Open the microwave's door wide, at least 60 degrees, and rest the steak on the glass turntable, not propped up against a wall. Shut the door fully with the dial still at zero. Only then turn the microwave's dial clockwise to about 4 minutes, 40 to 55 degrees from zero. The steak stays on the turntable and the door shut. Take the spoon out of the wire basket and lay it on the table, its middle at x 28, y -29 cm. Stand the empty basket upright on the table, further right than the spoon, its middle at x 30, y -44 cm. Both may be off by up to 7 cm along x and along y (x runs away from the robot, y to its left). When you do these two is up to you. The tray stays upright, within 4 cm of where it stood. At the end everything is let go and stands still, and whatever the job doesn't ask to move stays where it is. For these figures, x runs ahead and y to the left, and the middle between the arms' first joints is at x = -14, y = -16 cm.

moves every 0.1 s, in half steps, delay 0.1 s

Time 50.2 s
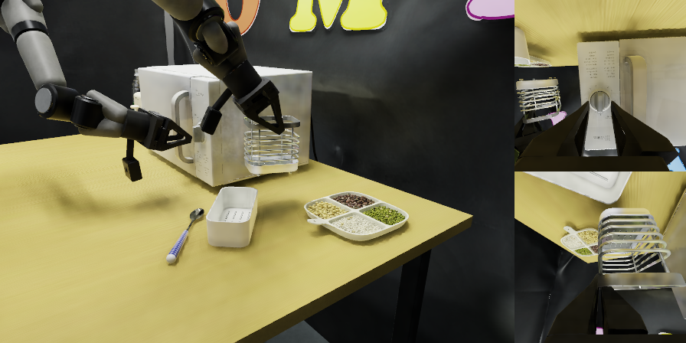C519 R510539419558580514476500597002e454463334 L465548448575535556442496581034e374471454

R502498452 L511504508
R505494452 L510504503
R493494448 L515504506
R485496438 L520502510
R502498452 L513502507
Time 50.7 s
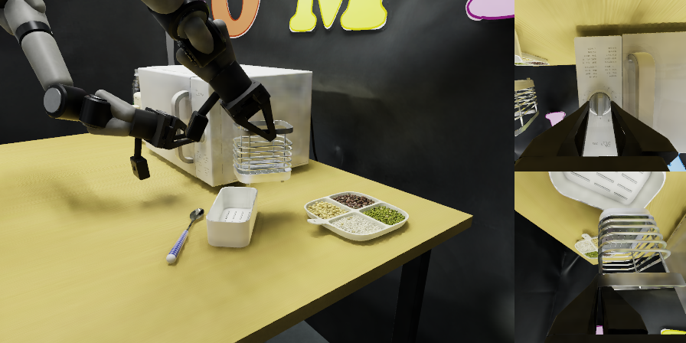C519 R508540404558581514476500597002e452458322 L468549451575534556441496581034e374472454

R504494454 L506502499
R493492448 L504504498
R485494438 L503504500
R502496452
R505492455 L503502500501502498475
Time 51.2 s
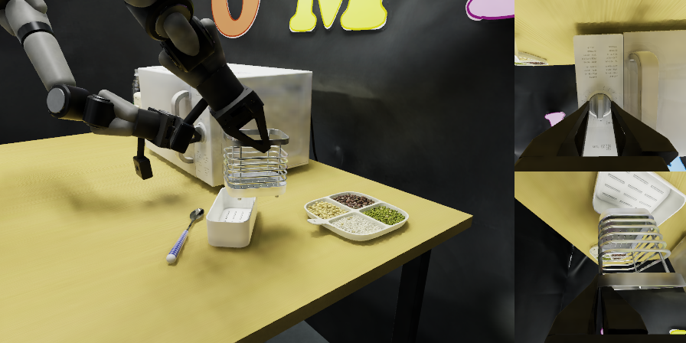C519 R506540390557581513478501597002e448454313 L469549451575534556442496581034e375472454

R497490449505498496498 L503500500501500498475
R488494437 L501500498500500500487
R502496452 L501502498500500500491
R504494456 L501500498501500498491
R495496452 L501500498500500500491
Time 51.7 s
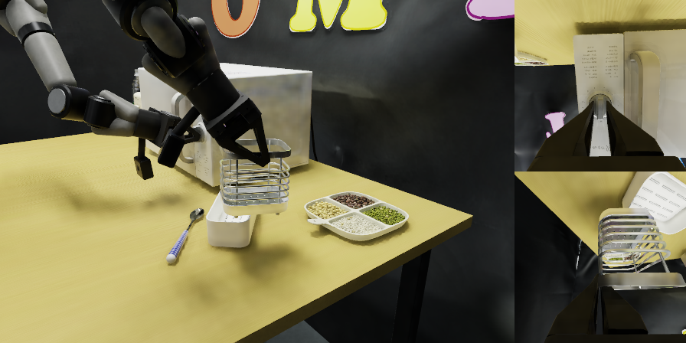C519 R505539377558580513478500598002e442450303 L469549451575534556442496581019e375472454

R488502435
R497524432 L500502500510500507490
R500538448 L498500499519500511490
R494548461 L501500498522502514490
R489566475 L501500498523502516490
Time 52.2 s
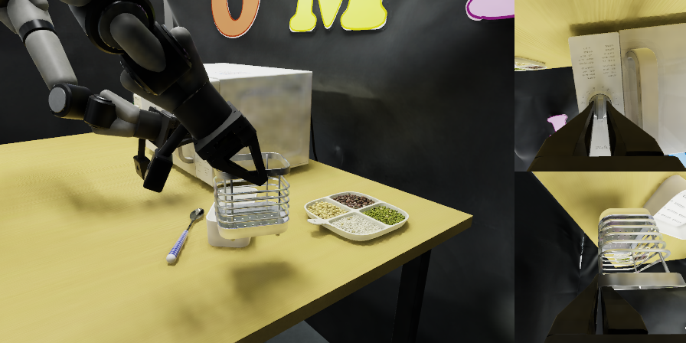C519 R503544363559579514478499598002e438449297 L469549451574534559442487580019e377471453

R496572485 L500500500526502519490
R501556496 L501498498520500514490
R493540510 L502498497521500515490
R496526512 L502498497526500519490e515494489
R501514508 L502498497530502519490e518494486
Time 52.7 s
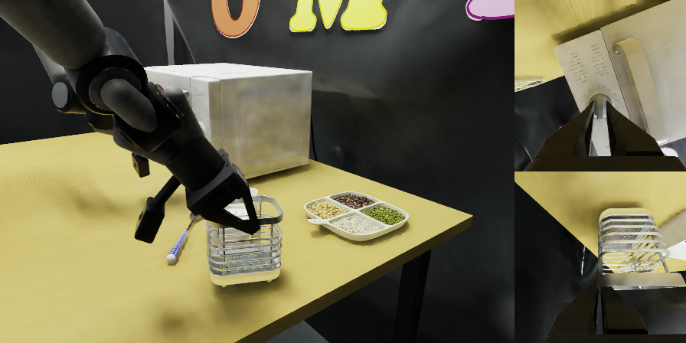C519 R502558359558580513479500598002e441454298 L469549452568531566446460574019e381467449

R501506506 L500502497529502521490
R501500508501496498538 L502500497531502522490
R501500508501496498538 L502498497529502521490
R501502506500498500528 L502498497530502519490
R500502503500498500508 L503500495530502519490
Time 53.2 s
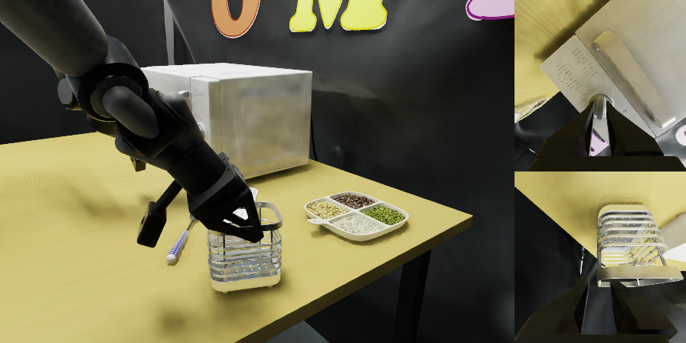C519 R502559359559580514478500597038e441454298 L469549452563525574457432560019e386465445

R493478500 L503500495521500515490
R482456497 L503500495511500508490
R473438493 L503500495e498508503
R469440478 L503500495e494510508
R478466479 L501504496
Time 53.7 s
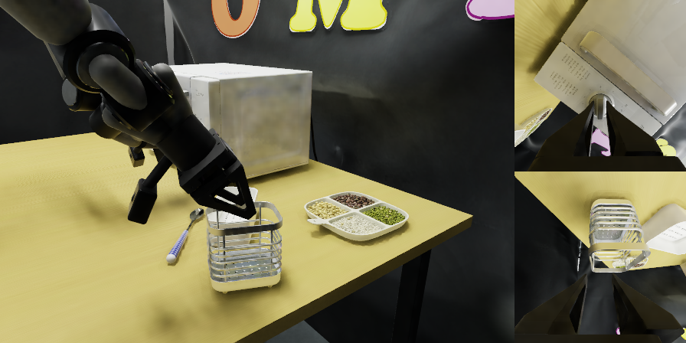C519 R498550361559579517475498597039e437450296 L468549452560521577462423551018e389465442

R477464484 L501504496497502500516
R465454480 L501504496497502500516
R467458484 L501502498500502500512
R490478486 L477494484498500499500
R495500487 L456492469
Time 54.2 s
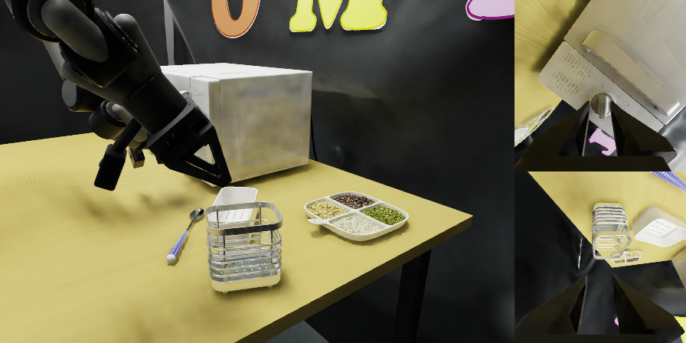C519 R492539359560578517475498597039e429444290 L467549450561522576463423553033e388465443

R494508488 L463492476
R494508491 L476478493496498495500
R494506491 L480466498494498491500
R496504492 L479468495493498493500
R496504495 L481476499495498494500
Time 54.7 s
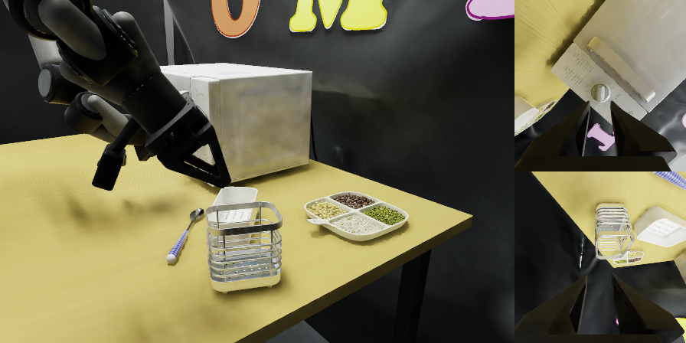C519 R492539358559579515476499597039e428444290 L461546444562525574461427557033e385462445

R498502499 L484478501496498495500
L487482501
L490484500498498496500e485494511
L490486500e485498511
L492486501498498496500
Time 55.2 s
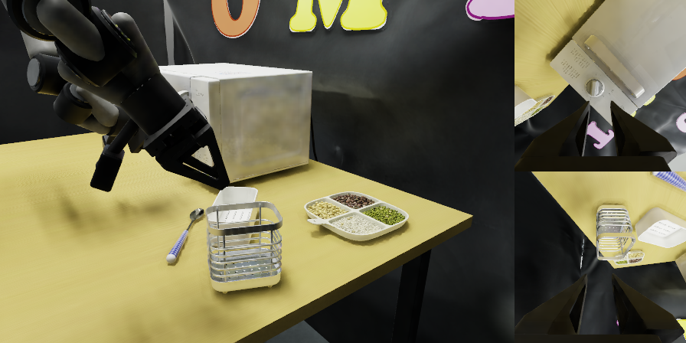C519 R492540358559579515477499597039e428444290 L458541443563526574458431559033e382459447

L493488500
L493488500500500497500
L494488501
L496492502
L498494503
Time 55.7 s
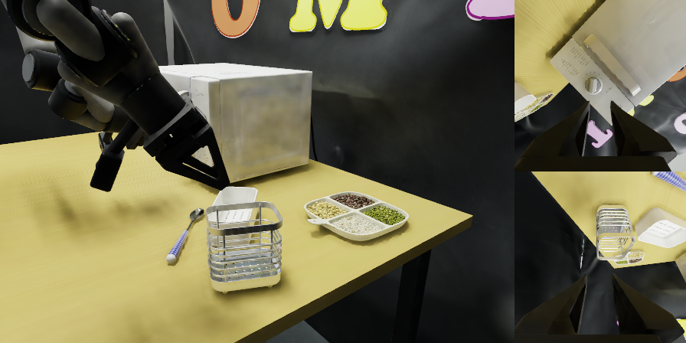C519 R492540358559579515477499597039e428444290 L457540443563526573458432560033e380458448

L498494503
L498494503
L499496502
hold
hold
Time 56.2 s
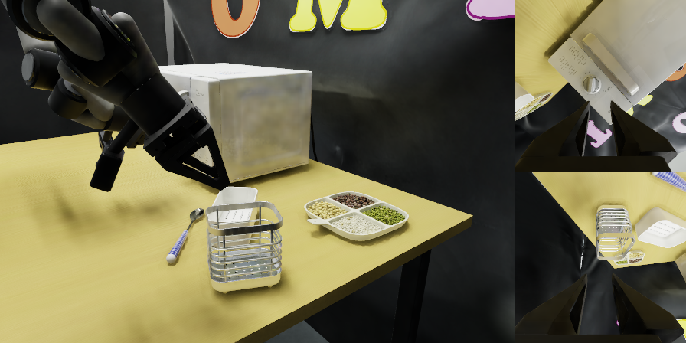C519 R492540358559579515477499597039e428444290 L457540443563525573458432560033e380458448

hold
hold
hold
hold
hold
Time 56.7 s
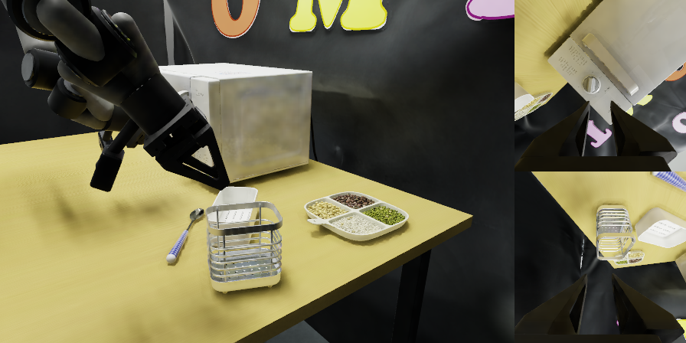C519 R492540358559579515477499597039e428444290 L457540443563525573458432560033e380458448

hold
hold
hold
hold
hold
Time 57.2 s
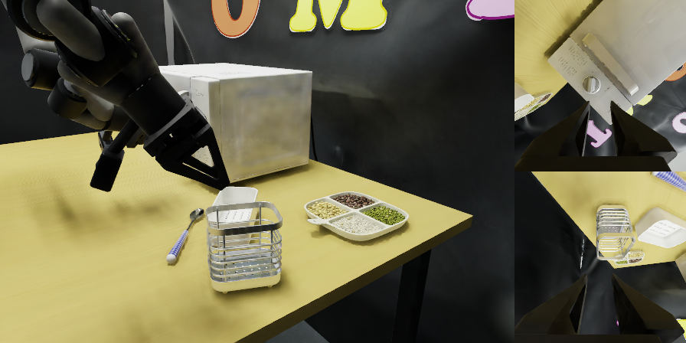C519 R492540358559579515477499597039e428444290 L457540443563525573458432560033e380458448

done
